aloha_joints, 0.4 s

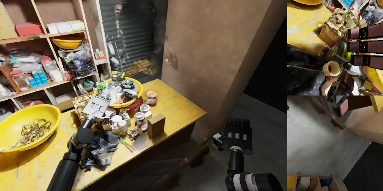R joints 97 -89 -99 -108 -61 48 32, 517 -473 144, 76 18 -62, 19 -98 -6, 117, tips -37 85 167, 69 210 227, 67 239 202, 64 257 170. L joints 53 104 89 61 142 8 72, 755 243 146, 41 -68 -60, -85 -53 2, 29, tips -21 -99 155, -26 -131 148, -38 -147 121, -39 -166 96. Torso joints 80. Base. Camera 112 -4 816, 78 -2 -62, -3 -100 0
[0.931, 1.821, 1.550, 1.068, 2.477, 0.131, 1.252, 0.24, -0.021, -0.099, 0.155, -0.026, -0.131, 0.148, -0.038, -0.147, 0.121, -0.039, -0.166, 0.096, 1.699, -1.548, -1.719, -1.881, -1.068, 0.833, 0.563, 1.00, -0.037, 0.085, 0.167, 0.069, 0.210, 0.227, 0.067, 0.239, 0.202, 0.064, 0.257, 0.170, 0.080, 0.000, 0.000, 0.000]

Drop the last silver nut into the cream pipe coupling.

[0.922, 1.815, 1.557, 1.054, 2.467, 0.123, 1.253, 0.23, -0.021, -0.100, 0.154, -0.026, -0.131, 0.148, -0.038, -0.146, 0.121, -0.039, -0.166, 0.096, 1.699, -1.548, -1.719, -1.881, -1.068, 0.833, 0.563, 1.00, -0.037, 0.085, 0.167, 0.069, 0.210, 0.227, 0.067, 0.239, 0.202, 0.064, 0.257, 0.170, 0.080, 0.000, 0.000, -0.001]
